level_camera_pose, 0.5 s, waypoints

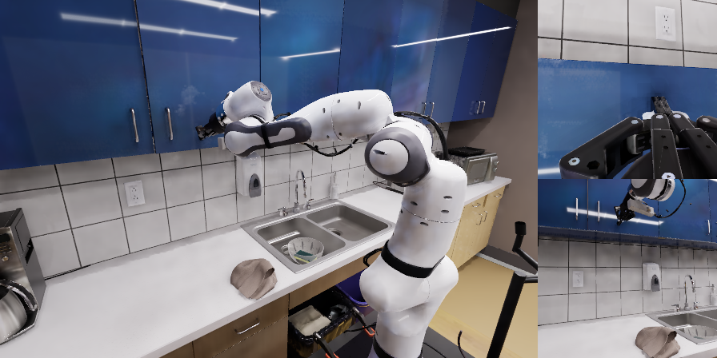R -247 140 962, -66 46 59, -66 2 -75, 0. Camera 758, 0 30 95, 100 0 0
R438535490434546559434502425000

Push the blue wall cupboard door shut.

R437533491434545560433500425000
